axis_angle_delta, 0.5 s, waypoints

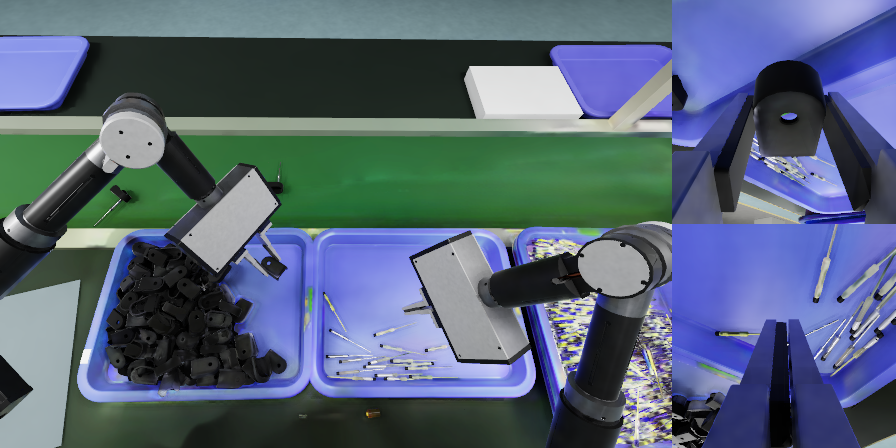R 365 -223 120, 9 36 -93, -90 -37 -23, 0. L 449 17 113, -25 -36 -90, 83 -56 -1, 26. Camera 253 -92 630, 47 -2 -88, -1 -100 2

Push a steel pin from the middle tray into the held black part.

right position: -0.5 -0.8 -2.9; rotation: -0.83 0.18 -0.53 7.2; gripper: 2.0
left position: 0.0 0.0 0.0; rotation: -0.12 0.01 0.99 0.1; gripper: 0.0
